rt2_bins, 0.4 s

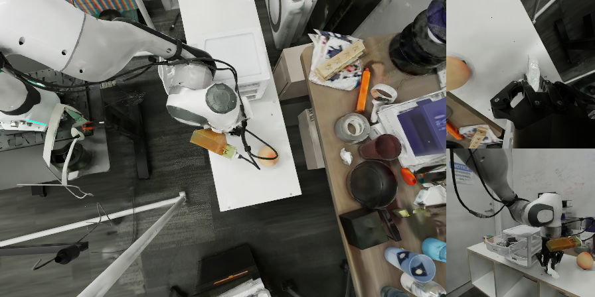R 653 -190 17, 0 0 -100, -83 56 0, 33. Camera 627 -370 860, 2 13 -99, 99 -15 0

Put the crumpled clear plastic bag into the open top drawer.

0 119 129 197 127 128 158 255
